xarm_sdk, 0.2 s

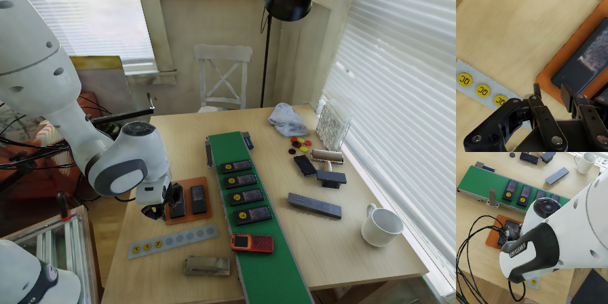R 333 87 47, -2 0 -100, 95 31 -2, 33. Camera 303 -359 679, 38 63 -68, 85 -53 -2
arm.set_servo_cartesian([333.5, 86.5, 46.6, -178.9, -0.1, 108.3])
arm.set_gripper_position(319)

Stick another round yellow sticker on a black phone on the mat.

arm.set_servo_cartesian([319.2, 69.9, 49.7, -179.9, 0.0, 121.8])
arm.set_gripper_position(325)
